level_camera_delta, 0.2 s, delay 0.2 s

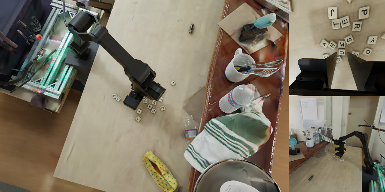R -19 942 275, -1 100 0, -49 -1 -87, 27. Camera 965, 0 96 27, 100 0 0

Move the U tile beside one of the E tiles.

R499508500500500500501
